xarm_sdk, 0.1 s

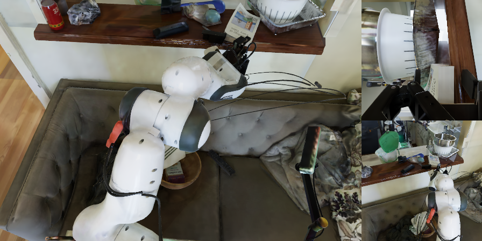R 806 -364 22, 79 -61 0, 1 1 -100, 59. Camera -116 -158 775, 56 4 -83, 8 -100 0
arm.set_servo_cartesian([805.8, -364.2, 22.4, -89.9, 0.8, -127.6])
arm.set_gripper_position(569)

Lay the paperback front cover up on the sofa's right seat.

arm.set_servo_cartesian([812.5, -368.1, 20.4, -90.1, -0.2, -127.7])
arm.set_gripper_position(572)
